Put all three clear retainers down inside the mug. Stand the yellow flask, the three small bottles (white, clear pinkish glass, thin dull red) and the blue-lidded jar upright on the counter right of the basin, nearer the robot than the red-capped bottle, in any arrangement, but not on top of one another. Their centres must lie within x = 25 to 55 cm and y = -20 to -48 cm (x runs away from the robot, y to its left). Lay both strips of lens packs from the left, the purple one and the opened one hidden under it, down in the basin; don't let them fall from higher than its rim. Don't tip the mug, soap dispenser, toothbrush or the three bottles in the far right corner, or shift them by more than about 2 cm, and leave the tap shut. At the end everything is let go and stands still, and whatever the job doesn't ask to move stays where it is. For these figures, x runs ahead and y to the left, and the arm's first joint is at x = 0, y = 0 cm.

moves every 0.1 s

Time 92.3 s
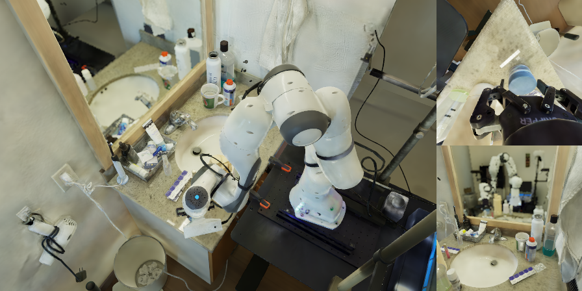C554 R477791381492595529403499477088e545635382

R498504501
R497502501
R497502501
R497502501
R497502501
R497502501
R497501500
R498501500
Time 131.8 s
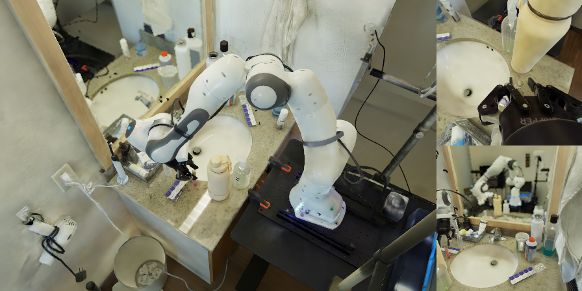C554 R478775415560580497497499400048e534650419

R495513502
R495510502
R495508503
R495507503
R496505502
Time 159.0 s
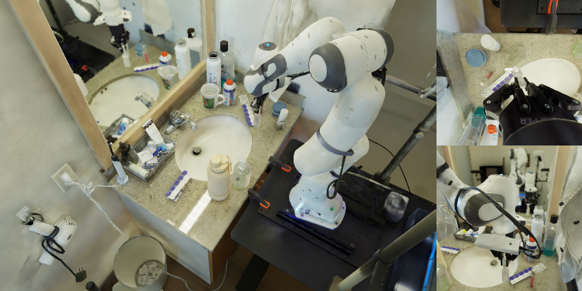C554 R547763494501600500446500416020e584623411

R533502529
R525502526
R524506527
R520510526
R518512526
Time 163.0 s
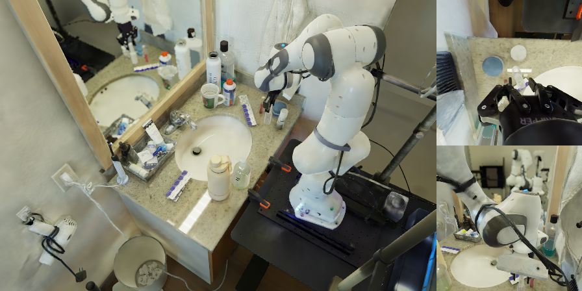C554 R562772505499600500447500415051e583627423

R500501498
hold
hold
hold
hold
hold
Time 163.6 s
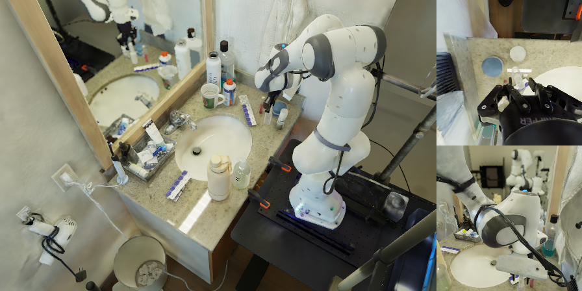C554 R562772505499600501447500415051e583626422

hold
R500488501
R500475500
R493459493499498499500
R487447484498496499500
R479451475498493499500
R475459469499492498500
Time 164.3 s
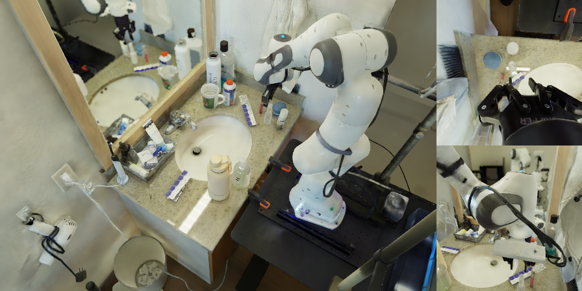C554 R557759503498600502451500413051e585623412

R473470463499491498500
R483483470498494498500
R484486470498494497508
R483486470498494497508
R478484467498493497505
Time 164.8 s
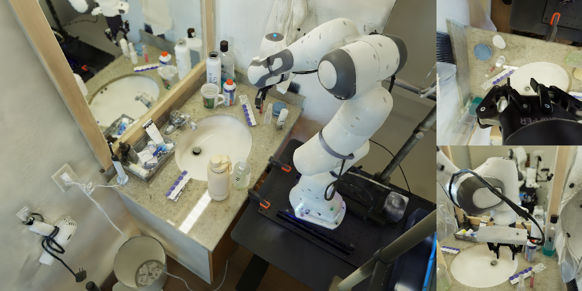C554 R547752493498600501460500408059e587621401

R484486474498494498500
R483485472499494498504
R481484470499494498505
R476483465498493498500
R482486472498495498500
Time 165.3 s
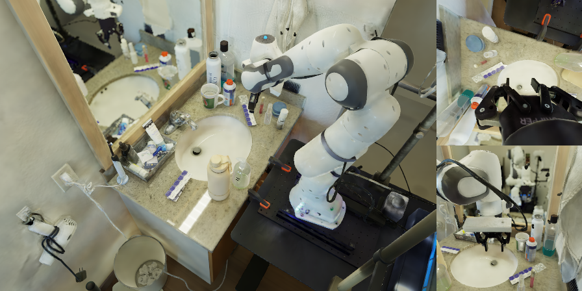C554 R538747483499600502469501405063e589621394

R481486470498495499505
R481485469498494499505
R477484464498493499500
R483487472498495498500
R482486470498495498505
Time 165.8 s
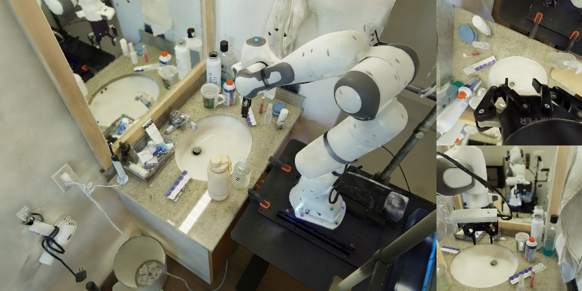C554 R529743473499600502477501403069e592621387

R481485468498494498505
R477484463498493499500
R483487471499495499500
R483487469499495499514
R483486467498495498514
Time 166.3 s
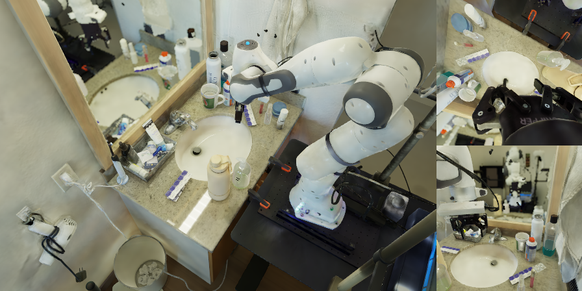C554 R521739463498600502486502401081e595621382

R479485462498494498511
R485487471498495498500
R484486469498495498500
R484486467498494499500
R480484461498493499500
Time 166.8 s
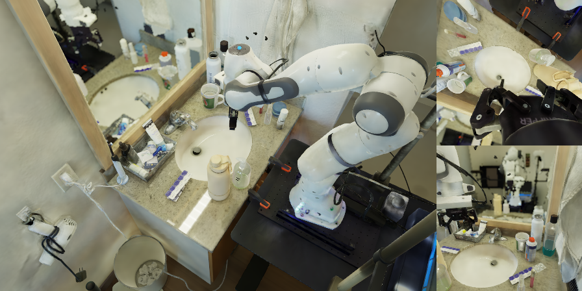C554 R513735451498600501495501400087e598622378

R485487470499495498500
R486486468499495498500
R485486465498494498500
R483485459498493498500
R487487469498495498500
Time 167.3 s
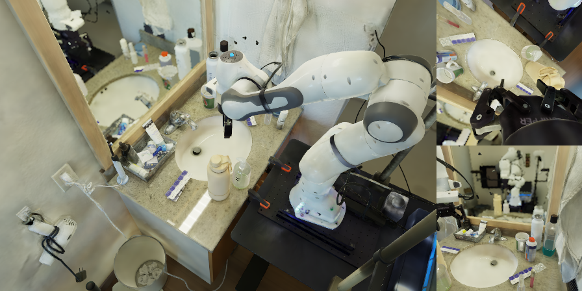C554 R507732438498600502504502400087e601623375

R488487467499495498500
R488487464498495498500
R486487457498493498500
R489488466498495498500
R492489465499495498500
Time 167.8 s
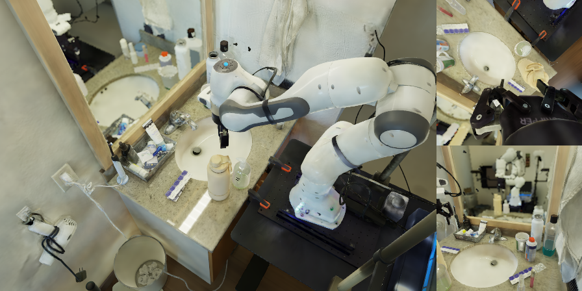C554 R503730426498600502512502401087e605624373

R494490466498495498500
R495492466498495498500
R497492468498496498500
R498493475499497498500
R500495479499498498500
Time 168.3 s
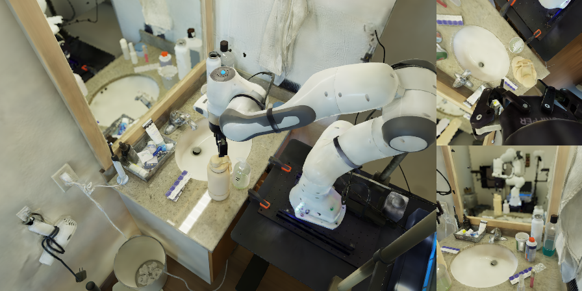C554 R500729415498600501519502402087e608625372

R501496482499498497500
R503497483499499497500
R503497484499499497500
R503497485
R503497486499499498500
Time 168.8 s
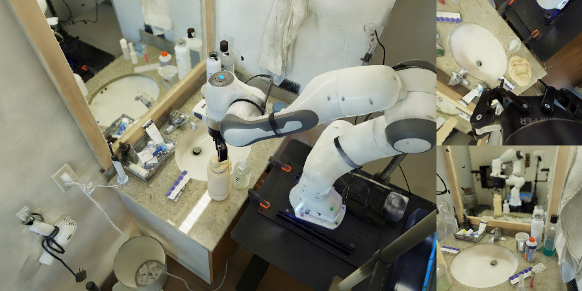C554 R500729411498600501522502402087e609626371

R503497486
R503497488
R503497490
R504497493
R504497494
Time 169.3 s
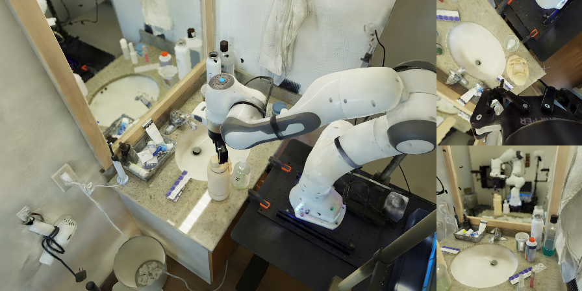C554 R500729408498600502523502403087e610626371

R503497495
R503497495
R502497496
R500497497
R499497498
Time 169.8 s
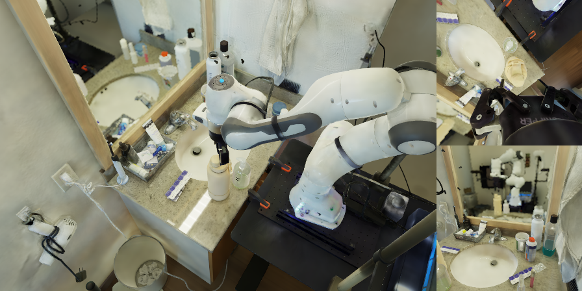C554 R501729407500600501522501402087e611626371

R498497499
R498498500
R498498500
hold
hold
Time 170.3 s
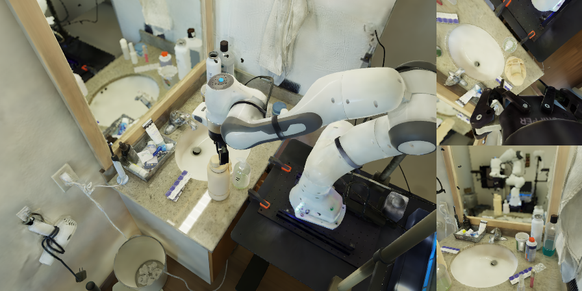C554 R501728407500600501522501402087e611626371

hold
hold
hold
hold
hold
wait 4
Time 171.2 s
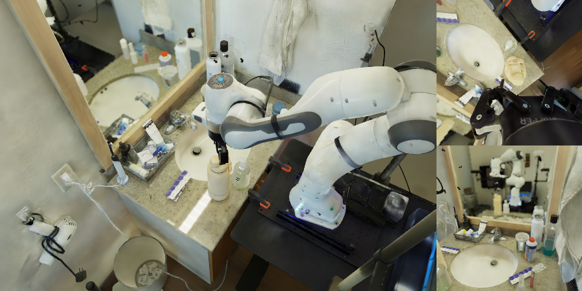C554 R501728407500600500522500402087e610626371

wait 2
R500507501
R500514501
R500521501
R499526501500499501500
R499529502
R499530501
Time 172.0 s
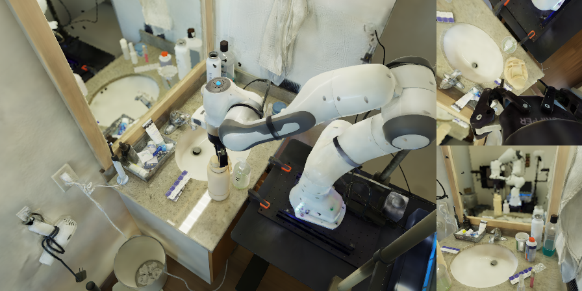C554 R501734407502600499521498402087e607624374

R499530500
R500528500502499502500
R500522500502499502500
R500519500502499502500
R499517500502499503500
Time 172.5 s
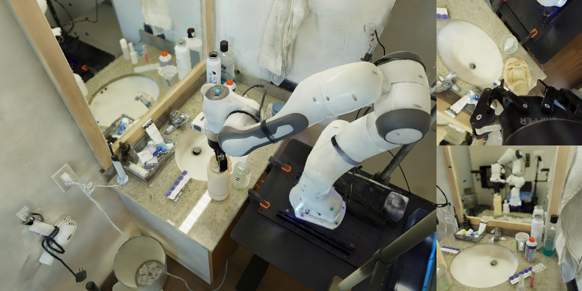C554 R501741407502600498522498402087e603623376

R499517500502499503500
R500517500502499503500
R501516500502499502500
R501516500502499502500
R500514500502499503500
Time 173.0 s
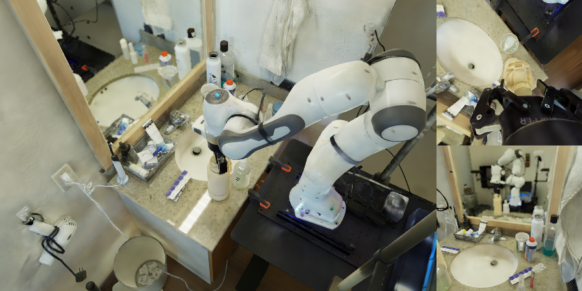C554 R501745407502600498522498403087e600623377

R500511500502499503500
R500509500502499503500
R501506500502499502500
R501506500502499502500
R501505500502499503500
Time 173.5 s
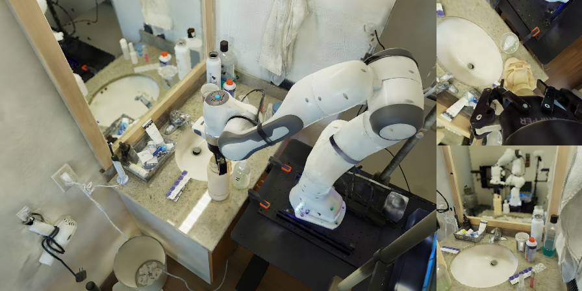C554 R501746407502600498522498403087e599622378

R501505500502499503500
R501504500
R502502501
hold
R501498501
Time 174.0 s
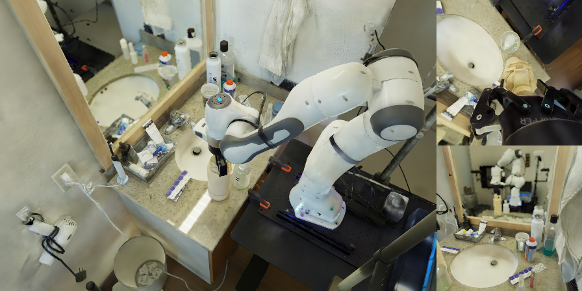C554 R501748407500600499523499403087e599622378

R501498501
R501498501
hold
hold
hold
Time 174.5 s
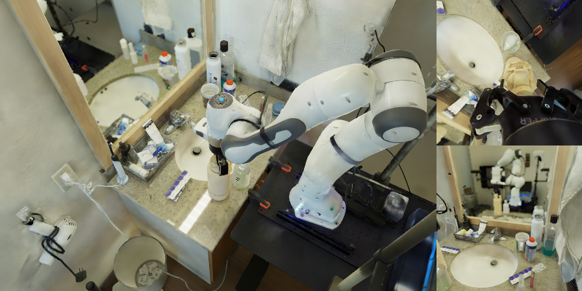C554 R501747407499600500523500403087e601623377

hold
hold
R499500500500501499460
R499500500500501499460
R499500500500501499460
R499500500500501499460
